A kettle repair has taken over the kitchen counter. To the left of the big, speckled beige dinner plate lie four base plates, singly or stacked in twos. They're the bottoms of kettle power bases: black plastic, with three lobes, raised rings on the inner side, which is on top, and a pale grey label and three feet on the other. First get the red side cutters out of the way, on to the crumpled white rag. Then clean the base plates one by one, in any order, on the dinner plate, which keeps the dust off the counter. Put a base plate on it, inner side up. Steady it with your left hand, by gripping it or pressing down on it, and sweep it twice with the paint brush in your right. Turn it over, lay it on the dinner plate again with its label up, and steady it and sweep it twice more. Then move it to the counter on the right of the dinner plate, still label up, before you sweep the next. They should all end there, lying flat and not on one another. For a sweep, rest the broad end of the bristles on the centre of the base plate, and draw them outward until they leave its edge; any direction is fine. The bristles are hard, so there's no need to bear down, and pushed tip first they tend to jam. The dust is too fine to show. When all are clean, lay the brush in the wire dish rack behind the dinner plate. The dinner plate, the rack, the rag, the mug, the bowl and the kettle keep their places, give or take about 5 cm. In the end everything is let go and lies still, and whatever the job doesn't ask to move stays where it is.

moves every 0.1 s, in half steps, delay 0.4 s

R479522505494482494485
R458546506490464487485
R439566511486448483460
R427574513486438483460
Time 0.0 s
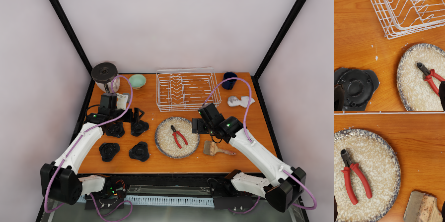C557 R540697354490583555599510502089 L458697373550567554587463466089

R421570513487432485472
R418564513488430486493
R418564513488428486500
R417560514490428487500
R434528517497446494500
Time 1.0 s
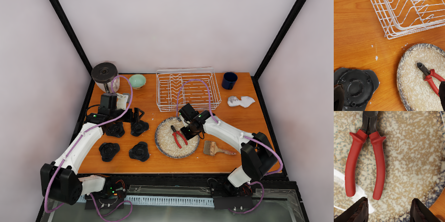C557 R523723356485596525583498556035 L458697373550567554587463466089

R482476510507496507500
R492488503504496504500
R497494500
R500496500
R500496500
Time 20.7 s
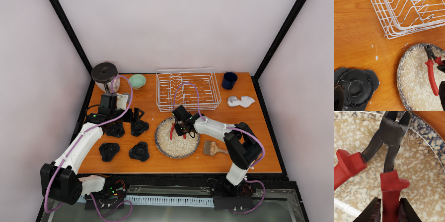C557 R518733369486591540592498538014 L458697373550567554587463466089

R556484485503534523490
R563496486500538514490
R572500486499542510490
R568506485497536506490
R582504484499542504490
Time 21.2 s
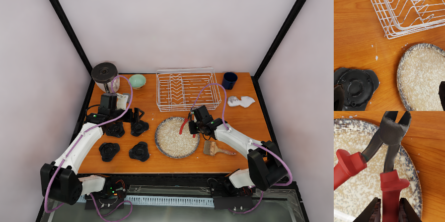C557 R534723367479583551598515516014 L458697373550567554587463466089

R587504481497546500490
R577512480496540499490
R587512479494546497490
R592512477496548499490
R582514476494542497490
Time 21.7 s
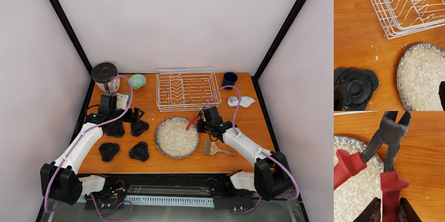C557 R545721367485581556598521496014 L458697373550567554587463466089

R589512480496544496490
R590510484494546497490
R582512484494540497490
R589510491496544499490
R588504498497544497490
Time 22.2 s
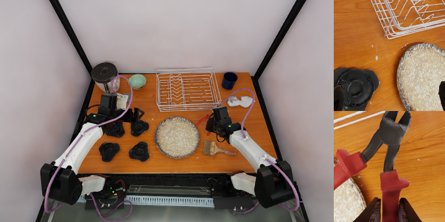C557 R559719367499582558594521472014 L458697373550567554587463466089

R581502503497540497490
R587500514497542497490
R585496524497542497490
R584494528499540499490
R586492535499540499490
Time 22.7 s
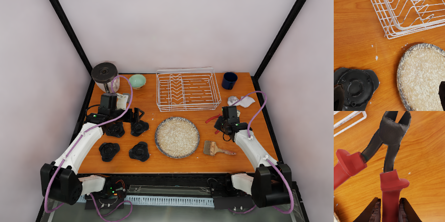C557 R574720367512583555584520450014 L458697373550567554587463466089

R584494539499538499490
R579492542499536499490
R580494544497536497490
R579494545497536497490
R576496542497536497490
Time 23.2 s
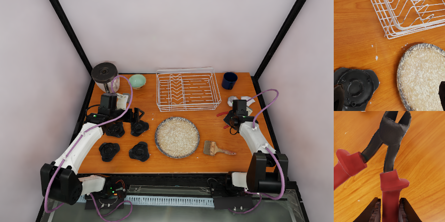C557 R588720373523584549571519433014 L458697373550567554587463466089

R572500547494538497490
R567506548493540499490
R559506546493538499490
R550514549493538499490
R542518549492538500490
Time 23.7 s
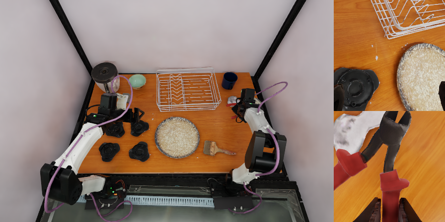C557 R601719385531585543558519421014 L458697373550567554587463466089

R530514535493532499490
R520518534492530500490
R513518524489530500490
R512516531490528499490
R507514515491522497490
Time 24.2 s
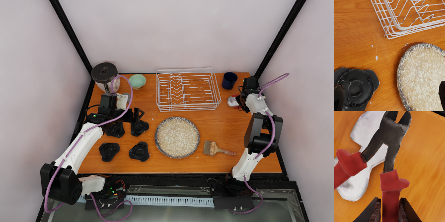C557 R609722401536586535542519411014 L458697373550567554587463466089

R501516504489520497490
R499510501489518497490
R502506510493516496490
R501510504493514496490
R500512497490514496490
